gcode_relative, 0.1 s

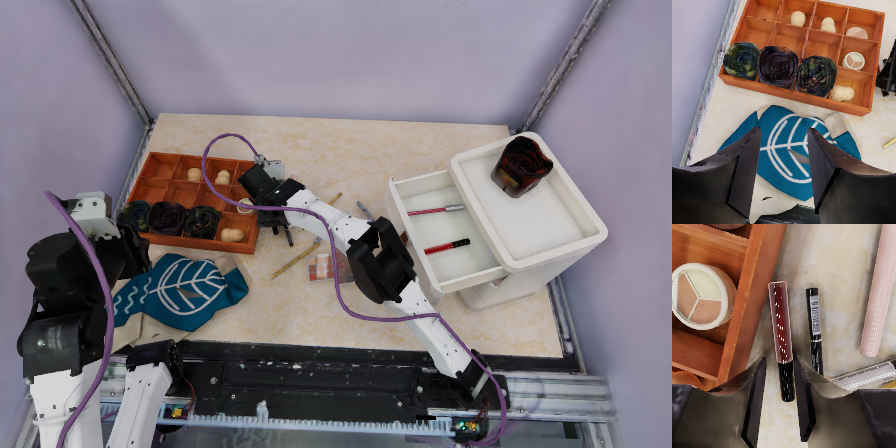R 398 144 20, 50 24 -83, 23 -96 -14, 25. L 198 346 261, 89 16 -43, 17 -99 0, 40. Camera -107 -40 894, 50 1 -87, 4 -100 1

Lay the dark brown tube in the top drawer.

T1 G91 G1 X0.0 Y0.0 Z0.0 A0.0 B0.0 C0.0 S24.0
T2 G91 G1 X0.0 Y0.0 Z0.0 A0.0 B0.0 C0.0 S40.0
